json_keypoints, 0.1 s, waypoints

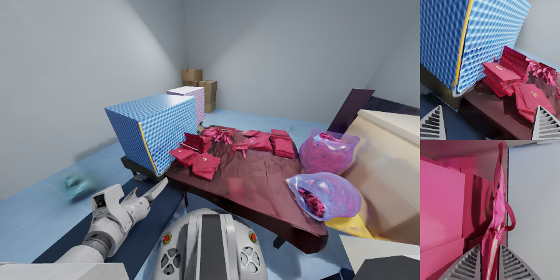R -256 -760 186, -35 -88 -33, -12 -31 94, 22. L 204 253 234, 92 -2 -39, 12 -94 32, 119. Base. Camera -115 25 661, 85 -3 -53, -2 -100 2
{"right": {"points": [-214.4, -654.8, 225.8, -253.8, -753.5, 166.2, -258.9, -766.5, 205.9]}, "left": {"points": [93.7, 255.4, 281.6, 212.3, 187.9, 256.6, 195.7, 318.9, 212.2]}, "base": [0.0, 0.0, 0.000]}

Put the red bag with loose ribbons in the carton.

{"right": {"points": [-195.4, -620.8, 239.8, -235.5, -719.3, 179.6, -240.9, -732.9, 222.8]}, "left": {"points": [93.8, 255.4, 281.5, 212.4, 187.9, 256.4, 195.7, 318.8, 212.1]}, "base": [-0.4, -0.2, 0.000]}
